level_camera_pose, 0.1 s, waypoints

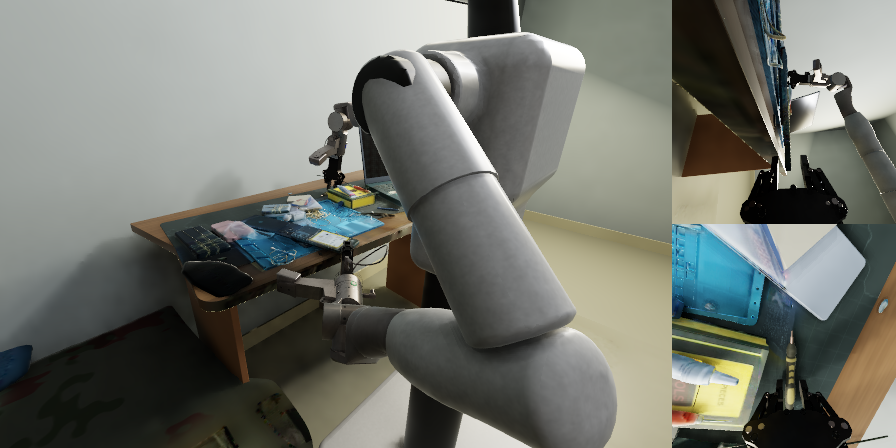R -17 363 1174, -13 99 8, -80 -15 58, 22. L 24 370 678, 3 -3 100, 4 -100 -3, 30. Camera 381, 0 40 92, 100 0 0
R496591543487599508420485558022 L506593419503497600504400497030

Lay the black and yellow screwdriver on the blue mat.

R495592544487599509420485558021 L506593415503497600505400497032
